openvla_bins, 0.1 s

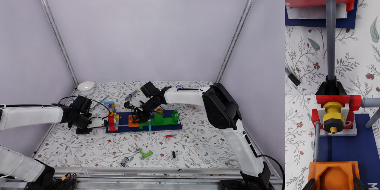R -46 129 763, -68 58 45, -5 -65 76, 50. L -282 176 746, 7 43 90, 5 90 -44, 13. Camera 660, -2 -77 -64

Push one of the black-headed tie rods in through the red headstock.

128 128 128 128 128 128 20 131 128 128 128 128 128 0
